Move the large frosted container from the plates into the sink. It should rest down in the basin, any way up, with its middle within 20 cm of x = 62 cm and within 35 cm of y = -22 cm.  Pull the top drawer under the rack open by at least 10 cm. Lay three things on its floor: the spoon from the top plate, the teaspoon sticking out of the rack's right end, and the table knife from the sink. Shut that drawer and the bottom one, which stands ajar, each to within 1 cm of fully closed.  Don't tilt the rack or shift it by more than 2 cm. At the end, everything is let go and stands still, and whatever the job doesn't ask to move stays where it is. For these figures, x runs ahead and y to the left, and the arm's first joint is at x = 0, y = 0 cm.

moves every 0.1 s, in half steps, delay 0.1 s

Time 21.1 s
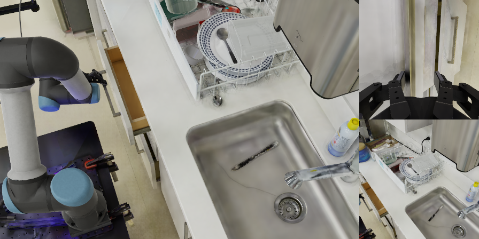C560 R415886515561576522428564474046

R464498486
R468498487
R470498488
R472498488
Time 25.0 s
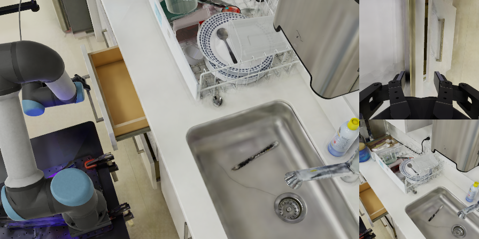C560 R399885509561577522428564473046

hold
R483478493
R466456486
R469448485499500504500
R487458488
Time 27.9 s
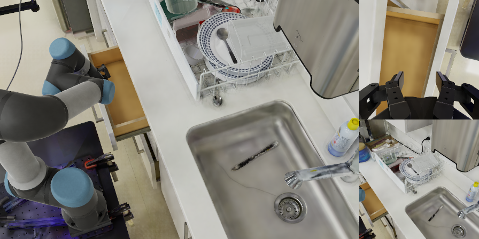C560 R425847487527595513419530449052

R530498481497492503500
R532498482497492503500
R533498480498492501500
R531498479498492501500
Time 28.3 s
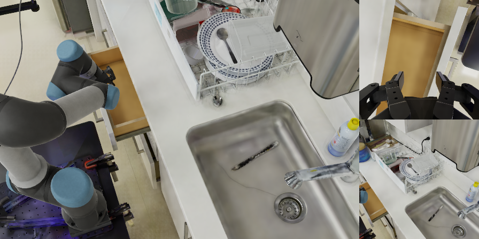C560 R430846483525596513422527444052

R531498479497492503500
R522498487497494503500
R522500487498496501500
R523500486498494501500
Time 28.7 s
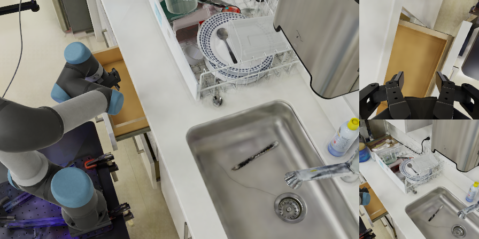C560 R435846480523597512425525439052

R530498481498492501500
R532496482497492503500
R530496481497492503500
R531498479497492503500
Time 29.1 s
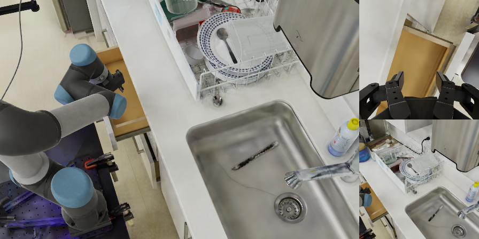C560 R440845477521597512428523435052

R531498479497492503500
R531498479498494501500
R522498487
R520500487498494501500
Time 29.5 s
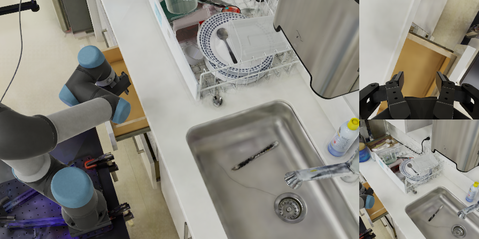C560 R444844474519597512430522432052

R523500486497494503500
R531498479497492503500
R531498479497492503500
R531498479497492503500
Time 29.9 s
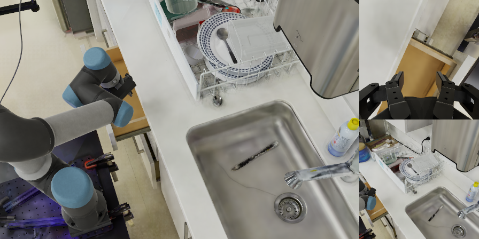C560 R448844471517598511434520428052

R530498481497492503500
R530498481498492501500
R530498481498492501500
R521498485
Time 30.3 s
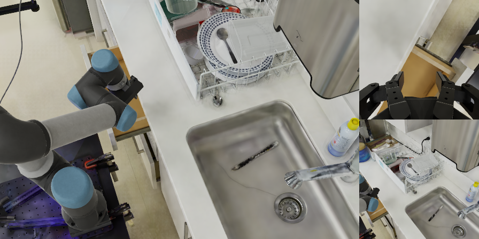C560 R453843468515598510438518424052

R521498485499496504500
R523498486499494504500
R532498482497492503500
R532496482498492501500
